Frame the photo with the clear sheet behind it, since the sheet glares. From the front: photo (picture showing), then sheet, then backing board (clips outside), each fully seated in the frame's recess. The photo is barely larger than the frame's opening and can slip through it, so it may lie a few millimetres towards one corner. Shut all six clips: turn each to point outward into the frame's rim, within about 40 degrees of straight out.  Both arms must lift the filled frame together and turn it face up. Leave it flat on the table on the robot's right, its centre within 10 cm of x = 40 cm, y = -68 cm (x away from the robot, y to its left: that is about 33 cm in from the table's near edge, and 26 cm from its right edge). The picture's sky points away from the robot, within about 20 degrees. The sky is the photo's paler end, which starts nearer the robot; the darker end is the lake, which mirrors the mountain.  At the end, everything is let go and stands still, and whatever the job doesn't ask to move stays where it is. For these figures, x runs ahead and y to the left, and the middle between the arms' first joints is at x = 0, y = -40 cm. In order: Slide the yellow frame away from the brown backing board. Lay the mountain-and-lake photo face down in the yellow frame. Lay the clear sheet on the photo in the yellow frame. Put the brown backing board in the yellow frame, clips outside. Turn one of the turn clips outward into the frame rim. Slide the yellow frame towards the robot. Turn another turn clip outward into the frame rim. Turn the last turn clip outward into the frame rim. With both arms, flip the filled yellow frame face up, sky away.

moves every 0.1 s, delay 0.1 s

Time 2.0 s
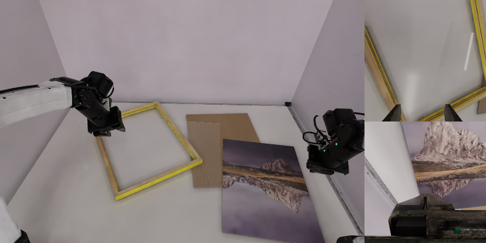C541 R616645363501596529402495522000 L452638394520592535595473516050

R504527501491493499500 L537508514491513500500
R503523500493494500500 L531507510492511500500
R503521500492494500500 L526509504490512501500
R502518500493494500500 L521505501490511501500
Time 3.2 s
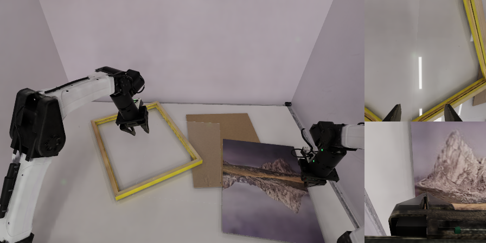C541 R617664361499600505400499510000 L471647402523597509597477500050

R502503504495496501500 L505500494491509501500
R501500503497497501500 L503500491492507501500
R501497503498498501500 L500498490494505500500
R501494503 L499496489495504500500
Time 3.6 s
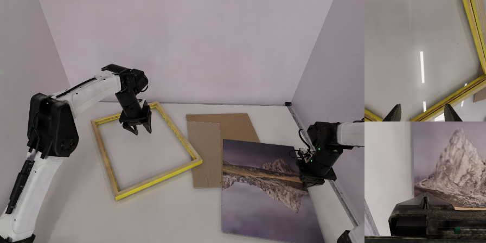C541 R617666362499600501400498506000 L473648403523597502597478495050

R501494503 L500494493497503499500
R501494503 L501494494498503499500
R501494502 L502494496499503499500
R501495501 L502496497
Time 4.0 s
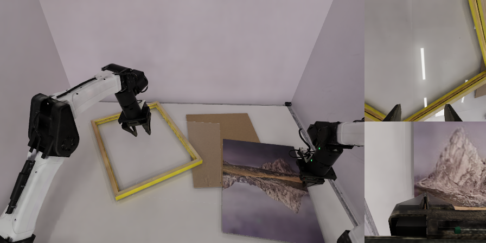C541 R617666363498600502400498506000 L472648401522597499597478494050

R500497499 L501498498
R500499498
hold
hold
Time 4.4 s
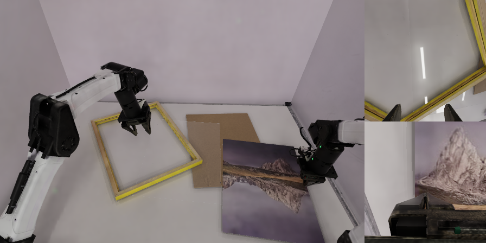C541 R617665362498600501400498505000 L473647400523597499597477493050

hold
hold
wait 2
R500507500 L502515501
R500514499 L503529501499500499500
